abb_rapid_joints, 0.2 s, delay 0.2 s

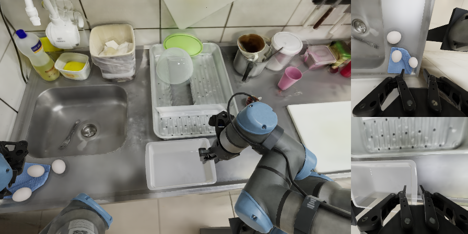R joints -45 -68 -150 -45 96 45, 266 -181 191, 0 16 -99, 0 -99 -16, 40. L joints -45 -64 -143 -63 102 129, 237 441 236, -15 15 -98, -98 -11 14, 56. Camera 72 0 871, 48 -10 -87, -10 -99 6
T_ROB_R: MoveAbsJ [-44.9,-67.6,-150.5,-45.2,96.5,45.0], vmax, fine, tool0;
T_ROB_R: g_MoveTo 39.6;
T_ROB_L: MoveAbsJ [-44.5,-63.9,-143.2,-62.9,102.3,128.7], vmax, fine, tool0;
T_ROB_L: g_MoveTo 56.4;

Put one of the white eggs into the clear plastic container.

T_ROB_R: MoveAbsJ [-48.6,-59.1,-142.3,-62.4,96.8,41.3], vmax, fine, tool0;
T_ROB_R: g_MoveTo 43.6;
T_ROB_L: MoveAbsJ [-39.1,-59.8,-149.7,-55.9,98.7,121.6], vmax, fine, tool0;
